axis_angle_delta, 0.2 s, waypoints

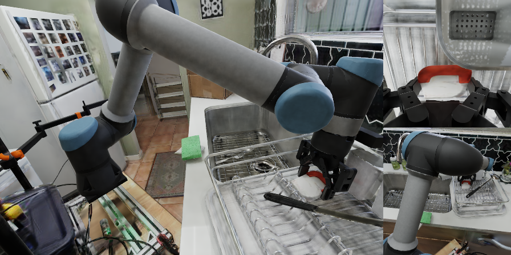R 354 -571 53, -16 11 -98, -58 -82 1, 73. Camera -88 -652 435, 58 69 -44, 71 -69 -14

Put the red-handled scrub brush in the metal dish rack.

position: 0.0 0.1 -0.5; gripper: 8.5
